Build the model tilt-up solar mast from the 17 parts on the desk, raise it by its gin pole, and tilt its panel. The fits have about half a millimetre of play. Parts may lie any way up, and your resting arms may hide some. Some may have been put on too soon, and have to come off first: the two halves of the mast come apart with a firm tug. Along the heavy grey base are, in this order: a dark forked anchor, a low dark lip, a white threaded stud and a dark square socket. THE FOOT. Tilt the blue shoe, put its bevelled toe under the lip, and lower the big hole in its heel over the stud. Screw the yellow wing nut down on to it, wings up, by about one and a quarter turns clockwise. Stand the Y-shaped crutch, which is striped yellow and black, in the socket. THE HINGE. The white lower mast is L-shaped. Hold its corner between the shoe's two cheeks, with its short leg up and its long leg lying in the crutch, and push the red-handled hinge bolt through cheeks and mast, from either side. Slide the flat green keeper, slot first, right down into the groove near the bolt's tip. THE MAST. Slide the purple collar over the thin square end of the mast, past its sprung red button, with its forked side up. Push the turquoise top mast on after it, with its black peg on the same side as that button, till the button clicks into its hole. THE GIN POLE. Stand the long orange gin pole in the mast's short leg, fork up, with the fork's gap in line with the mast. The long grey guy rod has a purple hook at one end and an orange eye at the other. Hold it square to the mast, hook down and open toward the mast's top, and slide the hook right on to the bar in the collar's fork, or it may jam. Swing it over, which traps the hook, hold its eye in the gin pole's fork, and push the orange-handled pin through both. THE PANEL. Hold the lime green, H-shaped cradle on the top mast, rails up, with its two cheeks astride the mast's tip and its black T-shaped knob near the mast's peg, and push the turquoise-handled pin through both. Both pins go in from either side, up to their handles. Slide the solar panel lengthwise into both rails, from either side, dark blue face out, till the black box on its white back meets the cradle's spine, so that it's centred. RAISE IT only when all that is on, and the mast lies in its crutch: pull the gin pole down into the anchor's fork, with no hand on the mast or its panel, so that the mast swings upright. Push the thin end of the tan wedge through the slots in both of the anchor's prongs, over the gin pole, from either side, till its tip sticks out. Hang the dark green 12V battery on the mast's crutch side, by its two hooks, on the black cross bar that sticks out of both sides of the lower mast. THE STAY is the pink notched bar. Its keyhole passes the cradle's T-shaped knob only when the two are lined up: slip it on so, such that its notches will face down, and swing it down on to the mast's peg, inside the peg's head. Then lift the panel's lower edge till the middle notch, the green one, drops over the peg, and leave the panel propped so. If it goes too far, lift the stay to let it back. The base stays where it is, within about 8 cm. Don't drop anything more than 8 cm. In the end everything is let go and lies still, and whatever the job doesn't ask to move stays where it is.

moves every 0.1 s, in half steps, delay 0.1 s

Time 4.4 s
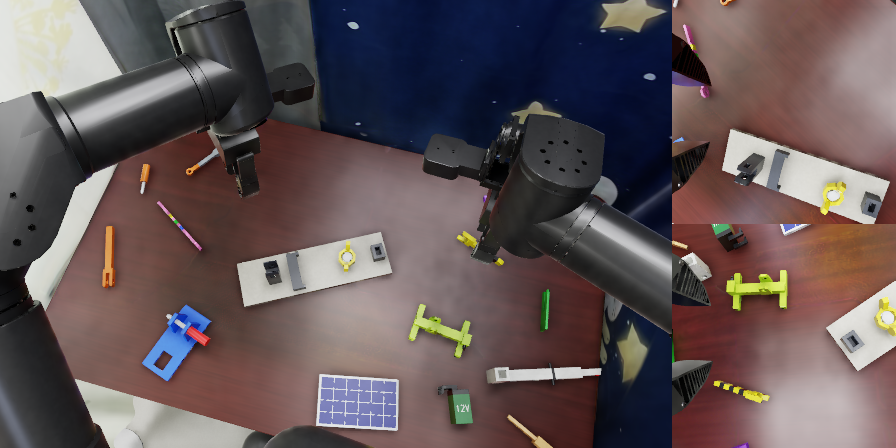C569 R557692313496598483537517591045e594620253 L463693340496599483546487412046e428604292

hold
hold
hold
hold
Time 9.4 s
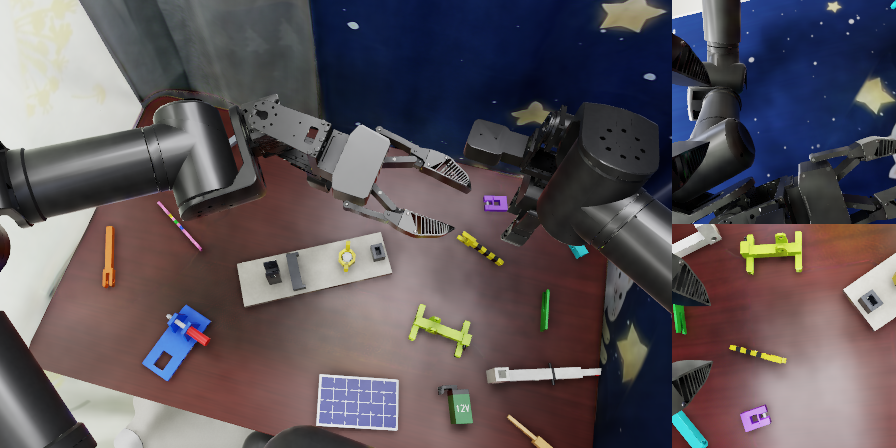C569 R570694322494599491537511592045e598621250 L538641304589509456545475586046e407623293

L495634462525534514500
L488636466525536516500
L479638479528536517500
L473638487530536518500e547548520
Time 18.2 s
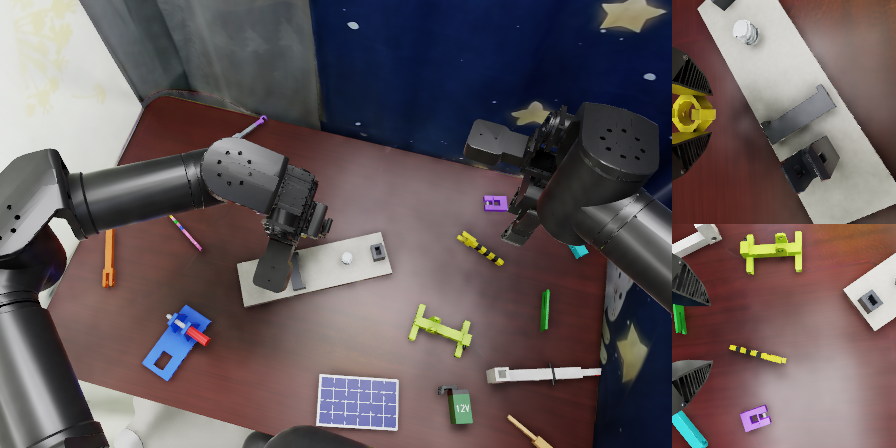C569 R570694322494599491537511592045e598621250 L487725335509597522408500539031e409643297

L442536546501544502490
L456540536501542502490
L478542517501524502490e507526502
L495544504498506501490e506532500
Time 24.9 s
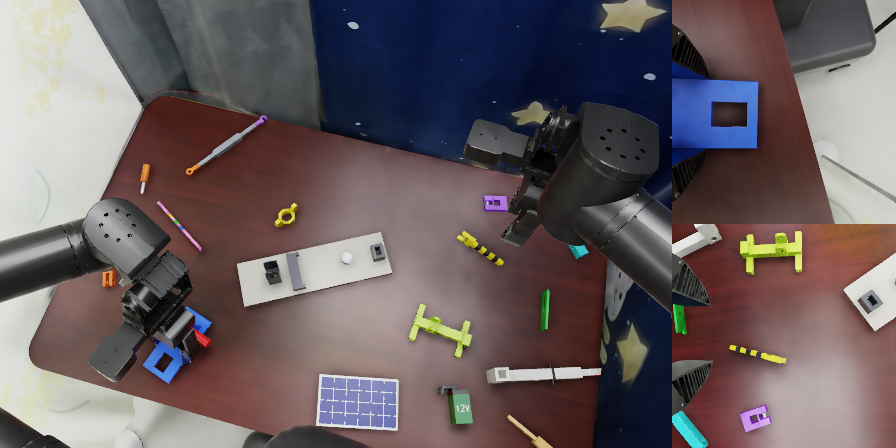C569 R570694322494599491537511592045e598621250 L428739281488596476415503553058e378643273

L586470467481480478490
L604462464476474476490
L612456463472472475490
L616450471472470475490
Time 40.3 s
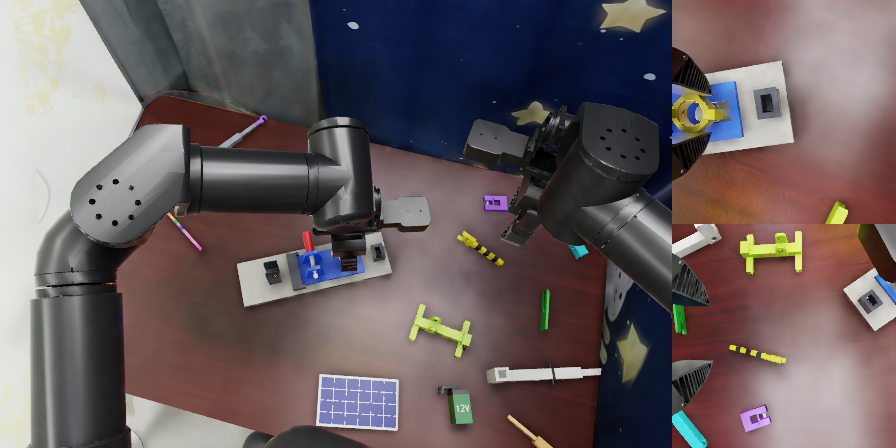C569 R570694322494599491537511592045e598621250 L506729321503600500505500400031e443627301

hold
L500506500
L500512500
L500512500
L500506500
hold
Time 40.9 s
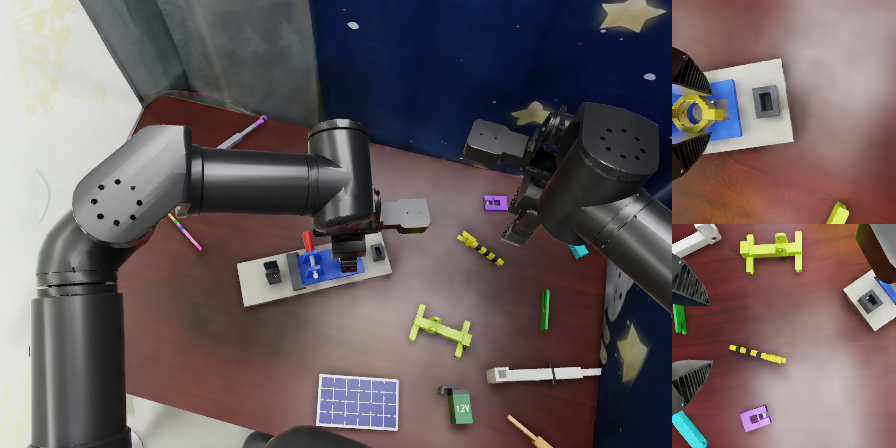C569 R570694322494599491537511592045e598621250 L506730321503600500505499400031e443627301

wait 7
L501498502501502498490
L501500502
L498502499
L500504500
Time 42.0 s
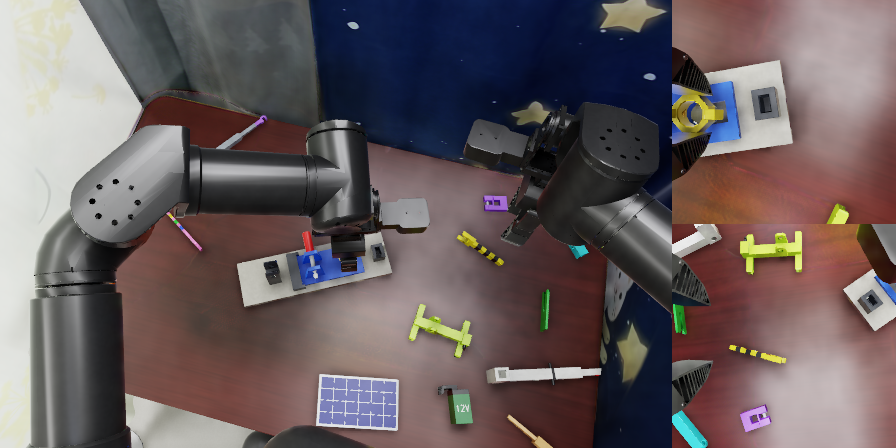C569 R570694322494599491537511592045e598621250 L506730322504600500504500400031e443628301

L499506498
L498506499
L500506500
L500508500
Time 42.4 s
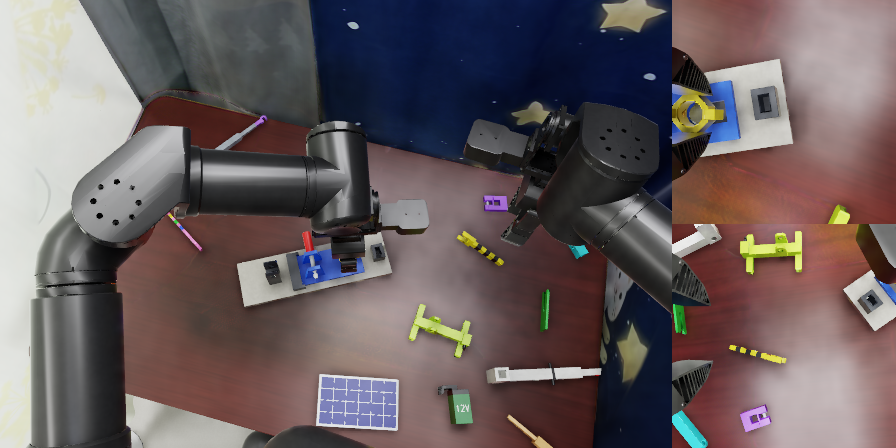C569 R570694322494599491537511592045e598621250 L506731321504600500504500400031e443628302

L500510500
L500510500
L500510500
L500506500
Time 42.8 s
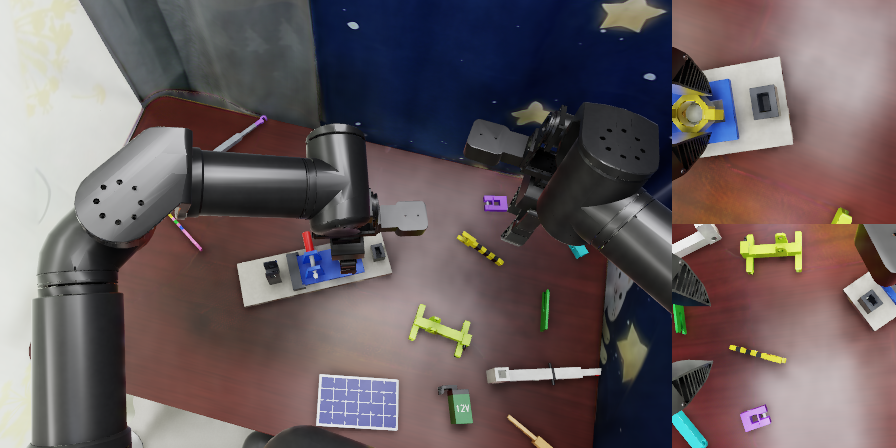C569 R570694322494599491537511592045e598621250 L506733321504600500504500400031e443629302

hold
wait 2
L500502500500512500490
L500502500500524500490
L500502500500540500490
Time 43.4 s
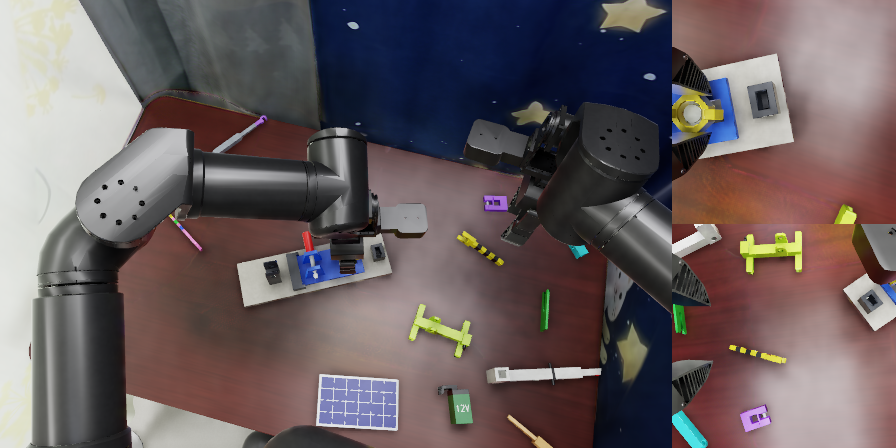C569 R570694322494599491537511592045e598621250 L506733321504600500498500400031e442629302

L500502500500552500490
L498502501502562499490
L498502501502566499490e479490498
L498502501502570499490e477498500
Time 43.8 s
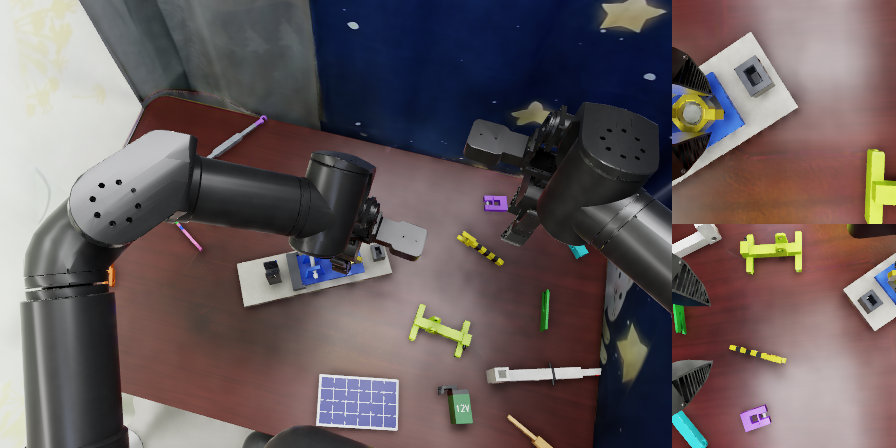C569 R570694322494599491537511592045e598621250 L506733321503600498459500409031e441624301

L500502500500572500490
L498502501500570500490
L498502501500566500490
L498502501500564500490
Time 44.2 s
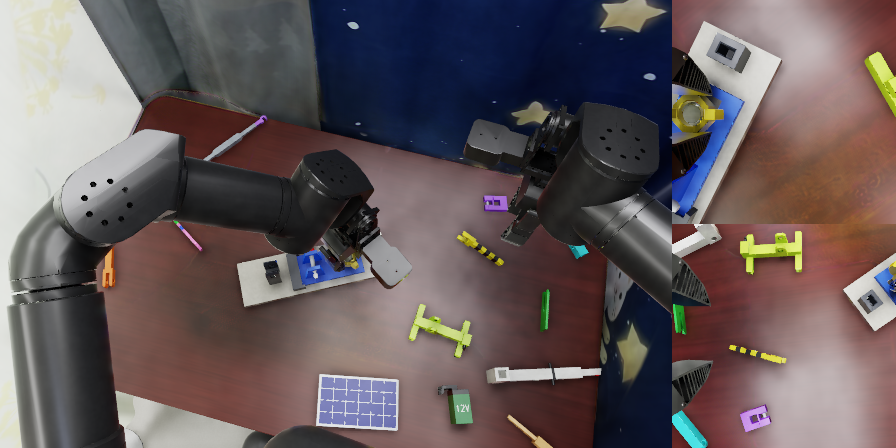C569 R570694322494599491537511592045e598621250 L506733321502600497418500443031e437624301

L499502502500564500490e489520505
L499502502500564500490e493526506
L500502500499560498490
L499502502500560500490
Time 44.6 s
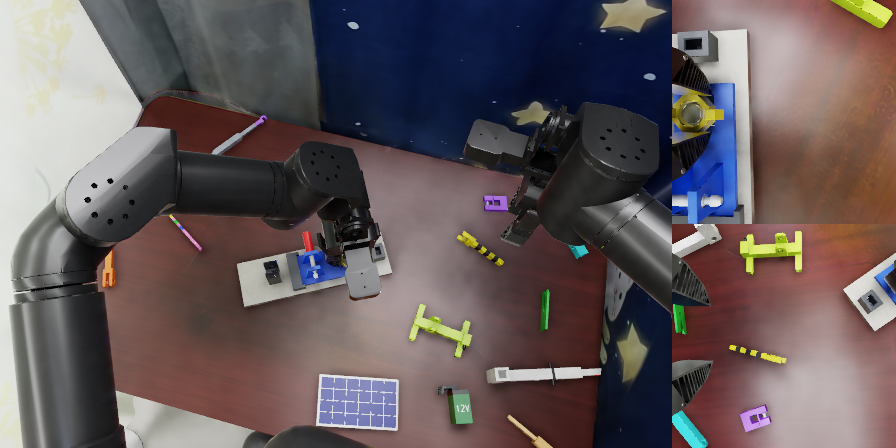C569 R570694322494599491537511592045e598621250 L506734321501600497401500489031e437626301

L499502502500562500490
L501502504500564500490
L501502502501564502490e526532505
L501502504501564502490e526536505
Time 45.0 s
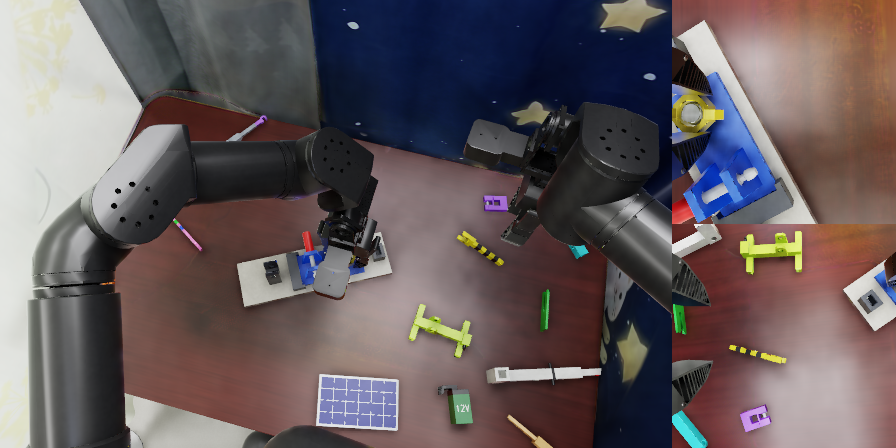C569 R570694322494599491537511592045e598621250 L506734321499600497407500536030e442629302

L501502502498564501490
L501502502500558500490
L501502504500552500490
L501502502500548500490
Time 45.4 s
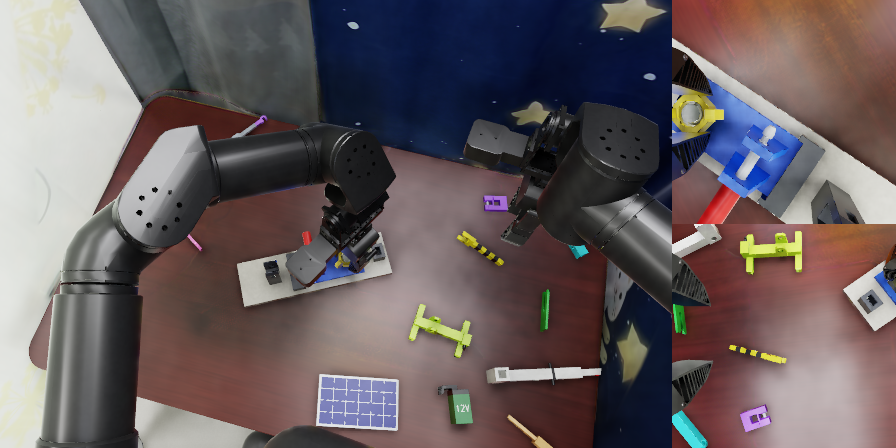C569 R570694322494599491537511592045e598621250 L506734321498600498433500574030e449634302

L501502502502544499490e511522501
L501502502502542499490e506518500
L502502501500540500490
L501502502501540502490
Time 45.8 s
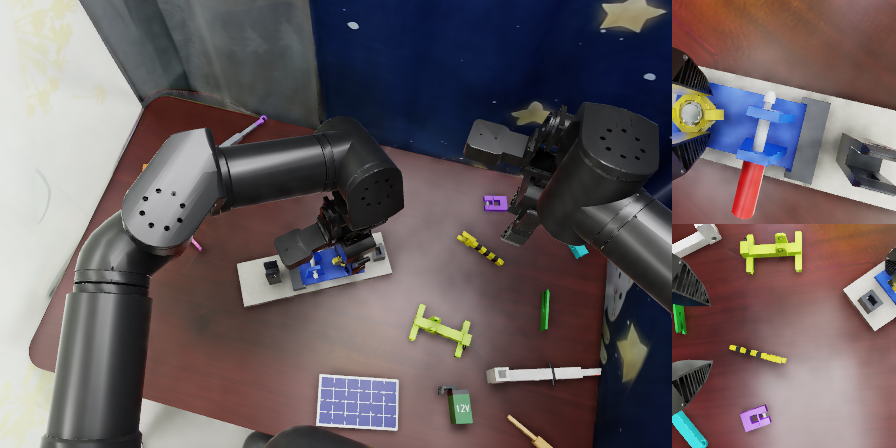C569 R570694322494599491537511592045e598621250 L506734321498600498462501592030e451636302

L501502502502542501490
L501502502502546499490
L501502502502548499490
L501502504502552499490e491464496
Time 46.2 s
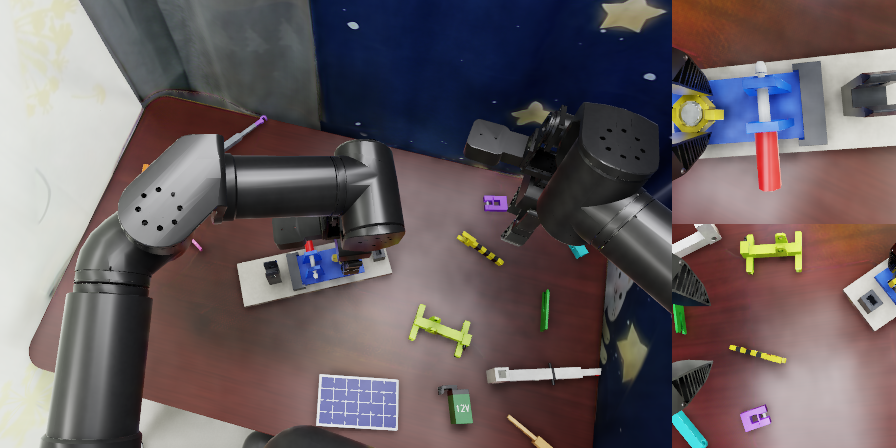C569 R570694322494599491537511592045e598621250 L506734321497600499493501600030e451634301

L501502504502558499490
L501502504504564499490
L501502502504568499490
L501502502502574499490
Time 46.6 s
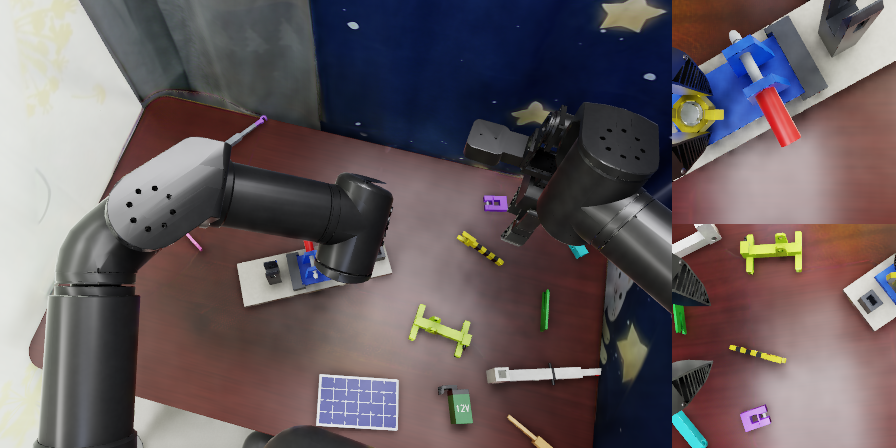C569 R570694322494599491537511592045e598621250 L506734321497600501536501593031e449627301

L501502502502576499490
L501502502501576498490e468488499
L502504501501576498490e469496501
L502504501499572498490
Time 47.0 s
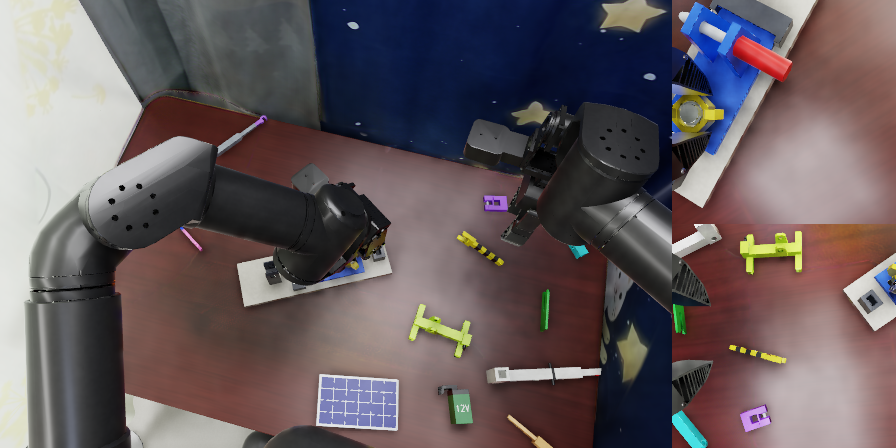C569 R570694322494599491537511592045e598621250 L506735322498600503581500559031e444622300

L502502501500568500490
L502502501501566498490
L502502501501564498490
L502502501499564498490
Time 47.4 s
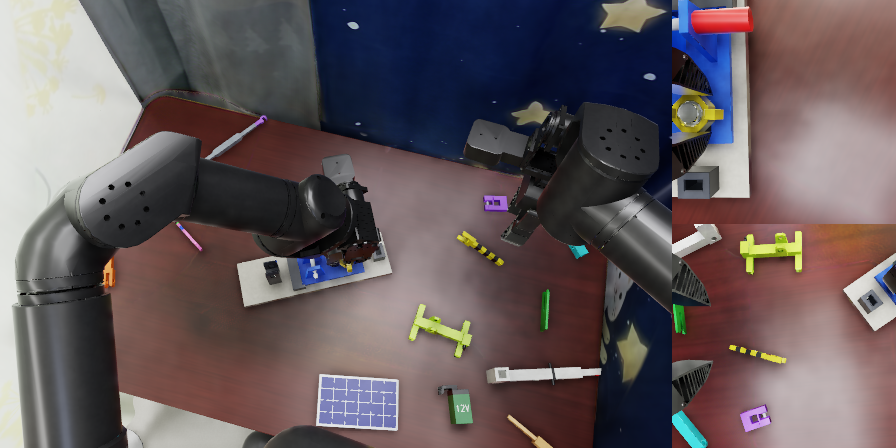C569 R570694322494599491537511592045e598621250 L506735322499600504599500511031e441621300

L502502499499564498490
L502502501500552500490
L502502499500542500490e561460480
L502502499500532500490e579444471
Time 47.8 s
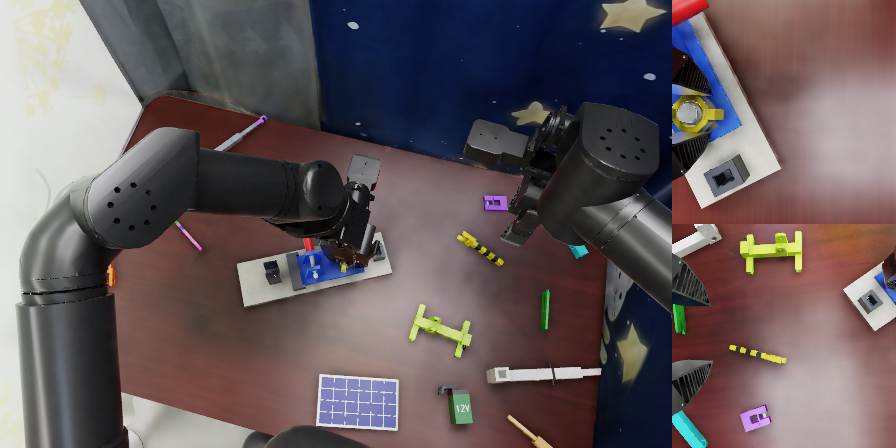C569 R570694322494599491537511592045e598621250 L506735322501600504595500469031e444619299

L499502502500522500490
L501502502500510500490
hold
hold
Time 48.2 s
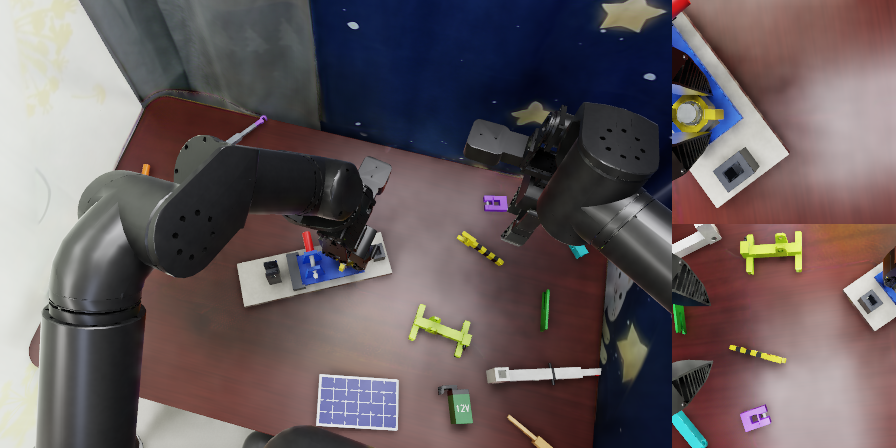C569 R570694322494599491537511592045e598621250 L506735322501600503590500456031e456611294

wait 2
L502502499499500498521
L502502499499500498521
L500502500500500500518
L500500500500500500508
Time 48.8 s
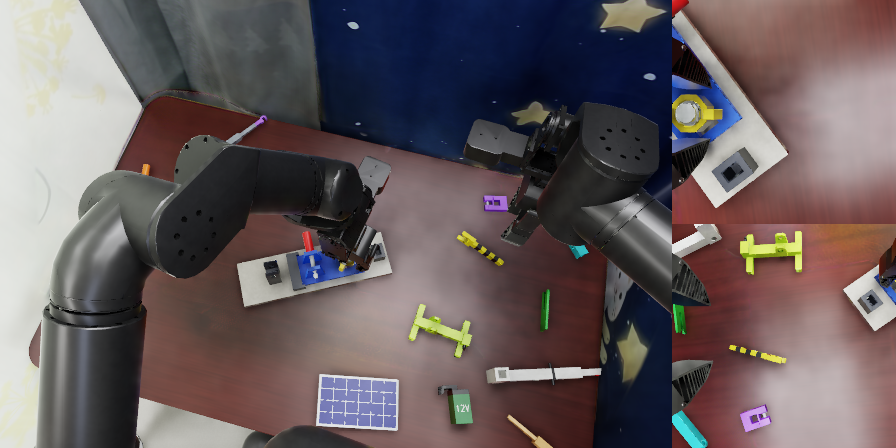C569 R570694322494599491537511592045e598621250 L506735322502600503590500456045e456611294

hold
hold
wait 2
L500494500500486500500
L500488500500474500500
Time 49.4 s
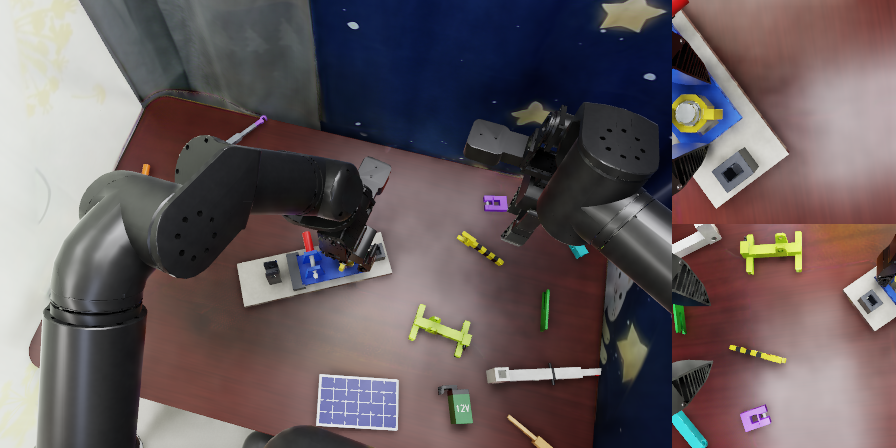C569 R570694322494599491537511592045e598621250 L506735322502600503591500458049e455611294

L498478501500452500510e462496507
L499472502500434500510e451498510
L503480495498418499510
L504490491498408499505
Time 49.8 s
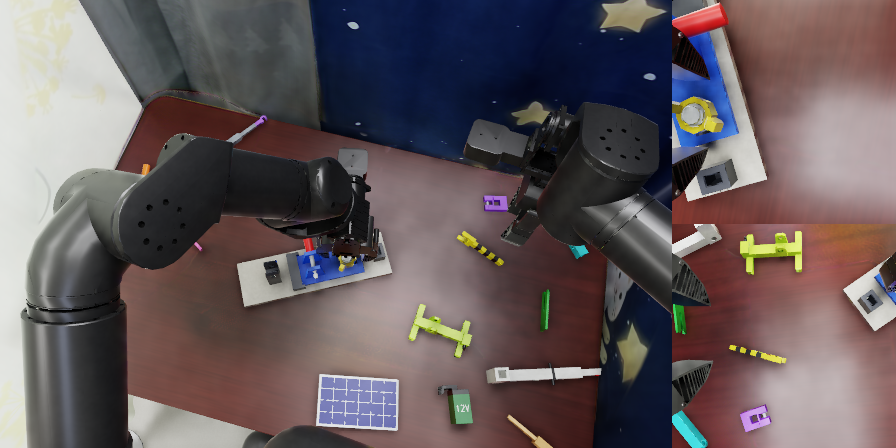C569 R570694322494599491537511592045e598621250 L506732323500600504600500499057e450610295

L501494496498404501500e482516509
L499494496498402501500e484530515
L505500488495402497500
L510500491497404497500
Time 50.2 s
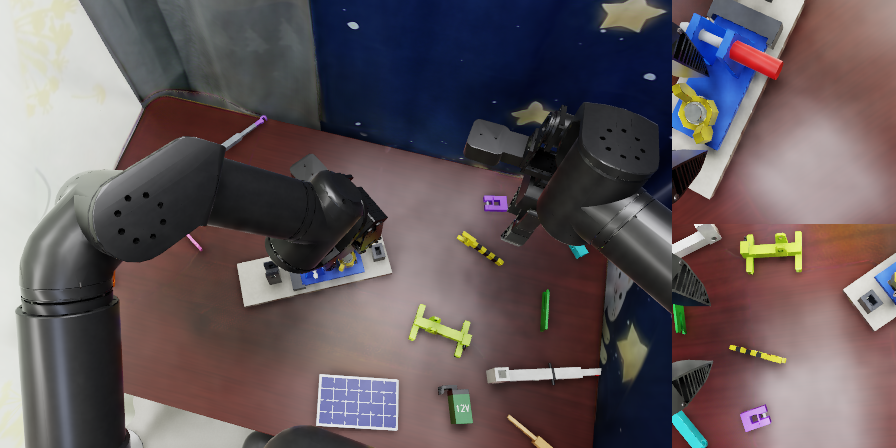C569 R570694322494599491537511592045e598621250 L505730322498600502574500568060e448613297

L510498497499402496500
L510498497499400496500e506560519
L508498500499410496500e501568518
L510500497497418497500
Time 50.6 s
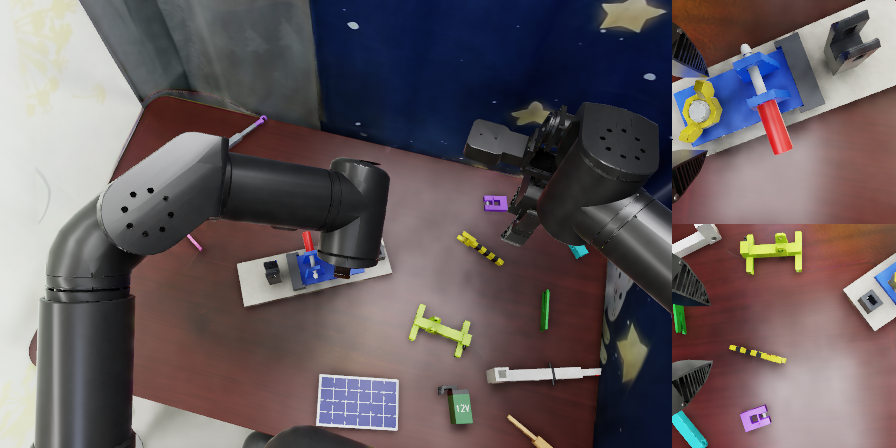C569 R570694322494599491537511592045e598621250 L505730322499600501509499600060e450622299

L508500500497424497500
L506500505499428498500
L500506506500424500500
L496512509500418500500
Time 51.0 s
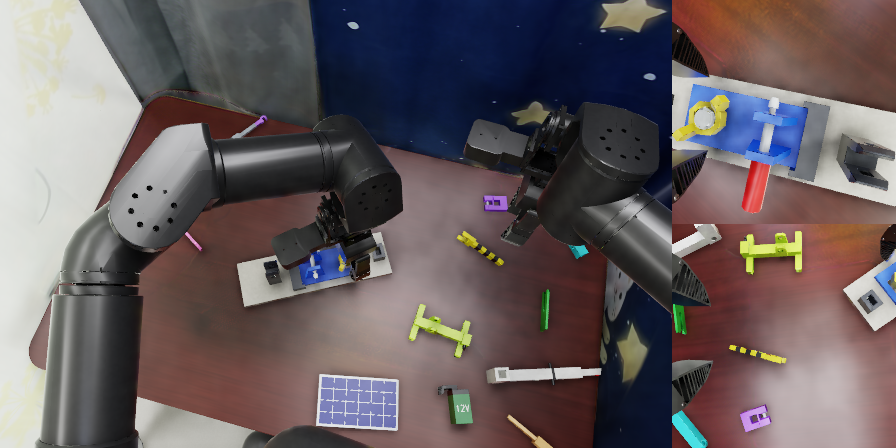C569 R570694322494599491537511592045e598621250 L507730320501600500453501588060e449630301

L492520509500424500492e452524508
L492524509502432501492e448528507
L498524494498452499491
L498516492498472499495
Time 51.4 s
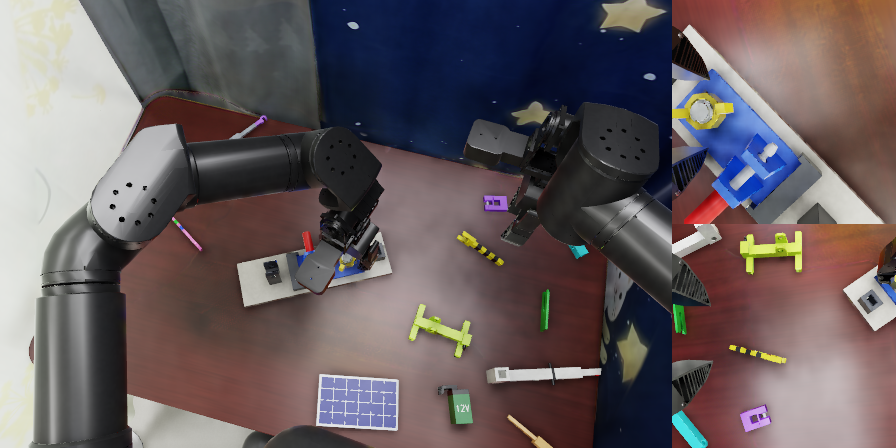C569 R570694322494599491537511592045e598621250 L506734322501600501415500552055e441633302

L499508498500486500460
L499504498500498500460
L500500500500500500460
L500500500500500500471
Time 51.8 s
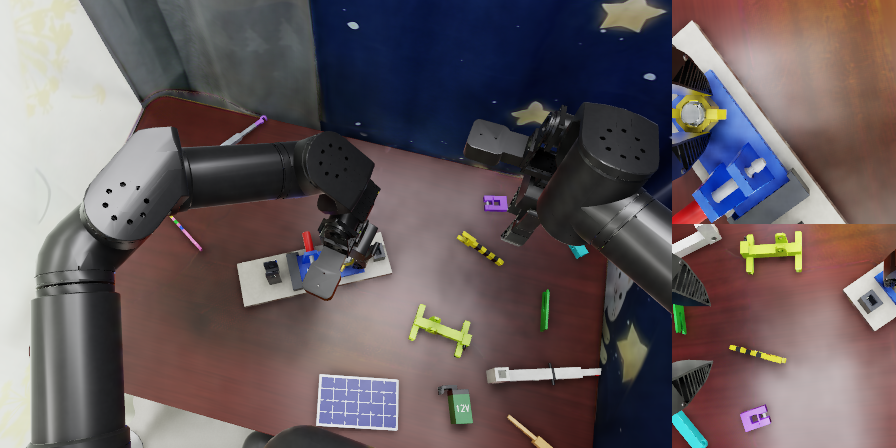C569 R570694322494599491537511592045e598621250 L506735322501600500410501544030e439634302

L500500500500500500471
L500500500500500500471
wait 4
L502502499498514501490
L502502499498526499490
L502502499499544498490
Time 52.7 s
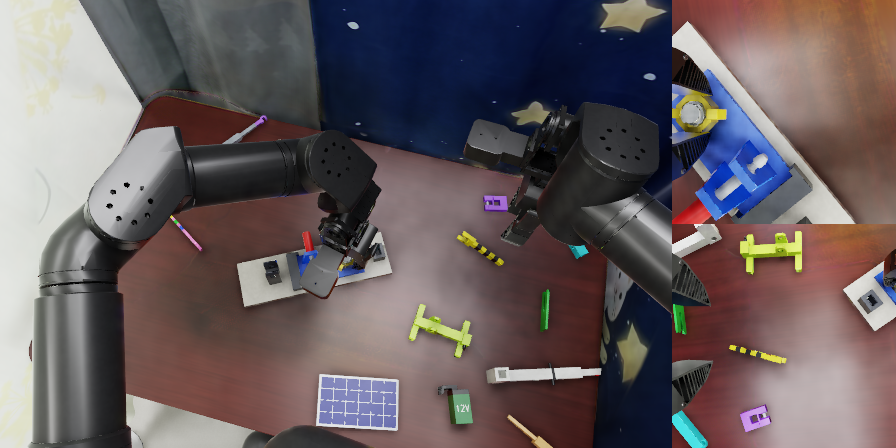C569 R570694322494599491537511592045e598621250 L506735322501600500414501551031e441634302

L502502499500556500490
L502502499501556502490
L502502499500552500490e523524500
L500502500498546501490e515524500
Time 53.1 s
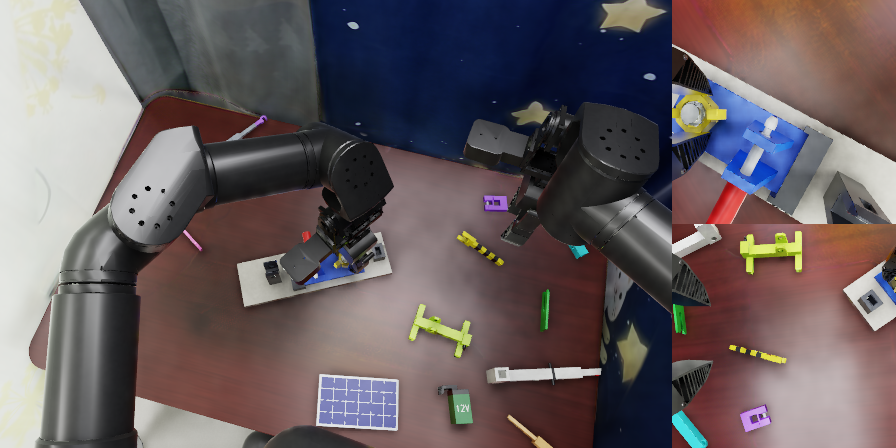C569 R570694322494599491537511592045e598621250 L506735322501600500441501580031e447635302

L502502499498542501490
L500502500501542502490
L500502500502542499490
L500502500502546499490
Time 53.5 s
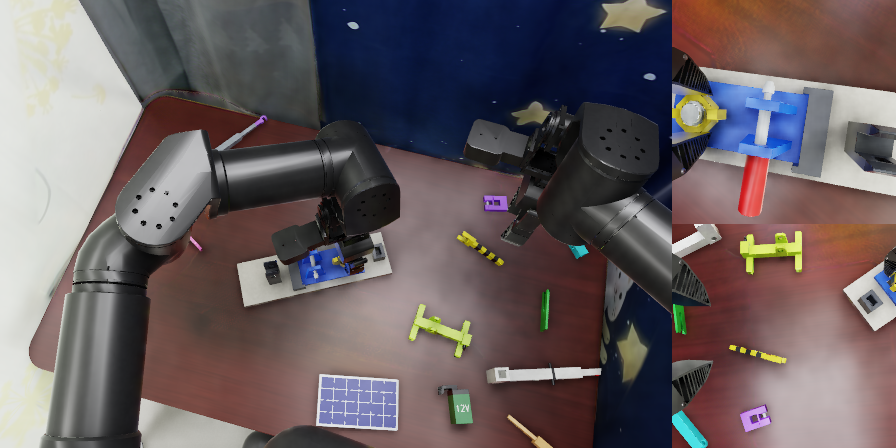C569 R570694322494599491537511592045e598621250 L506735322500600498470502595031e450637302

L500502500502548499490e499472498
L500502500502550501490e497466497
L498502501502554501490
L500502500502544499490
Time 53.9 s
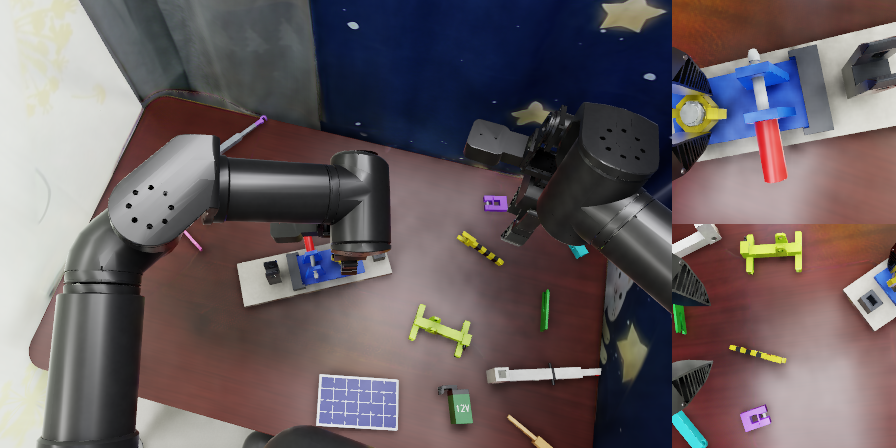C569 R570694322494599491537511592045e598621250 L506735321500600498505502600031e449633302

L498502501502530499490
L499500502501516502490
hold
hold
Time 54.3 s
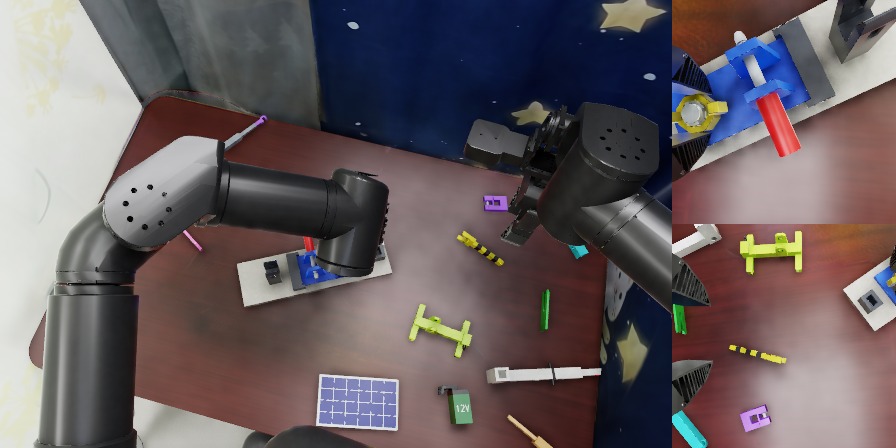C569 R570694322494599491537511592045e598621250 L507735321500600499524501597032e448629301

hold
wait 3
L499500502500500500514
L498500501500500500514
L498500501502498499511
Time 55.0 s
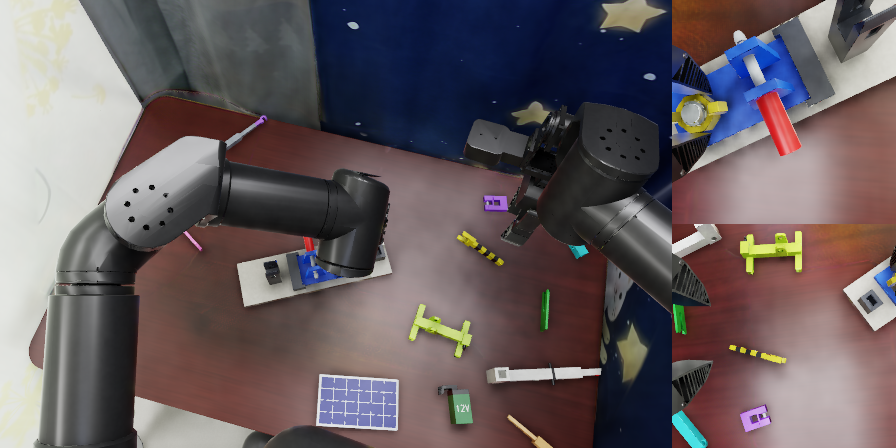C569 R570694322494599491537511592045e598621250 L506736321499600499524501597036e448629301

L502498499499498498506
L503498495
hold
hold
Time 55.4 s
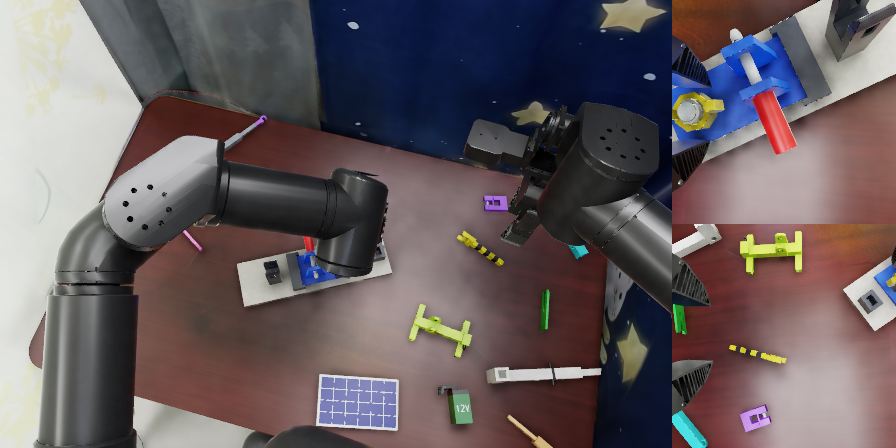C569 R570694322494599491537511592045e598621250 L506736322499600499523501597044e448629301

hold
R497520505499506490480 L502484499
R495540510497514482480 L502468499
R489578518495518476485 L488442501502508499500
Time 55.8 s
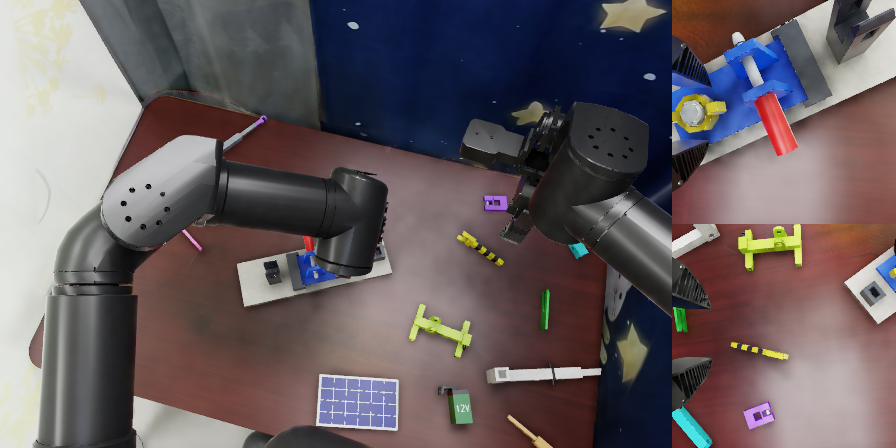C569 R570696323498600491541509591035e595622253 L506734321499600499523501597044e447628301

R489606528496522472494 L474426503502516499500
R489618520495520474500 L457428508501522498500
R496614514495518476500 L444438508501524498500
R506582505497514484500 L451458504502520499500
